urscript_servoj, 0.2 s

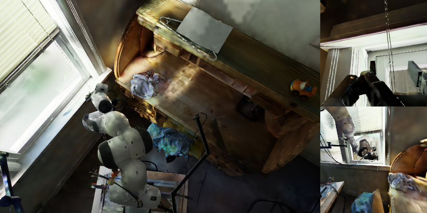R joints -2 22 33 -133 -2 195 -16, 581 364 381, 52 48 -71, -68 74 0, 52. Camera 88 -115 1666, 32 3 -95, 10 -99 0
servoj([-0.0386, 0.3880, 0.5701, -2.3148, -0.0360, 3.3947, -0.2821])
rq_move(103)

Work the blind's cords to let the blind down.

servoj([-0.0279, 0.4124, 0.5672, -2.2745, -0.0427, 3.3653, -0.2981])
rq_move(118)
